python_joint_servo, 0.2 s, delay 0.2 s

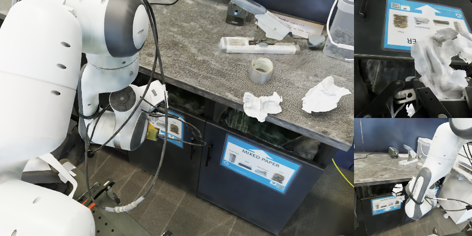R joints 28 52 0 -131 -1 222 3, 527 291 -81, 55 32 -77, -44 90 6, 43. Camera 50 -275 726, 47 44 -76, 68 -73 0
arm.servo_j([0.486, 0.900, 0.004, -2.281, -0.018, 3.881, 0.057])
arm.gripper.move(0.043)

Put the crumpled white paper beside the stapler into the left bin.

arm.servo_j([0.544, 1.126, -0.033, -2.001, 0.060, 3.973, 0.014])
arm.gripper.move(0.004)
